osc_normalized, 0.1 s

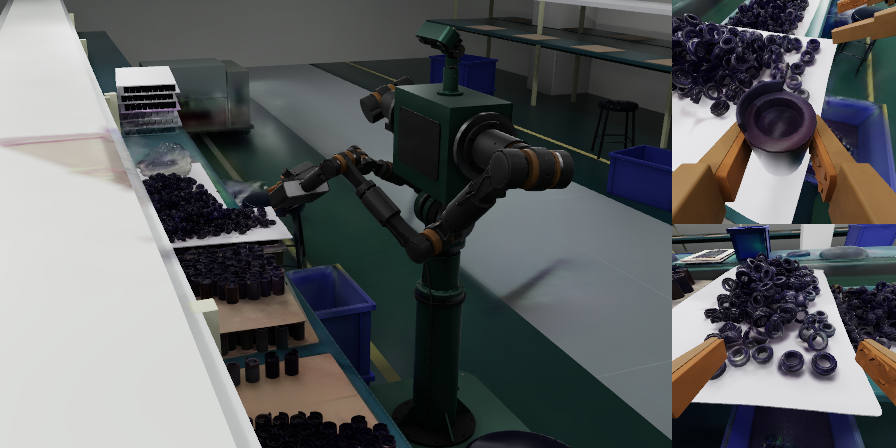R 352 -424 86, 93 1 -36, 0 -100 -3, 72. L 381 -253 104, 26 -77 -58, -96 -28 -6, 26. Camera 949 1737 802, -32 -88 -34, -94 35 0

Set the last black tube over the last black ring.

[0.000, 0.000, 0.000, 0.000, 0.000, 0.000, -1.00, -0.016, 0.101, 0.022, -0.010, -0.008, 0.030, 1.00]
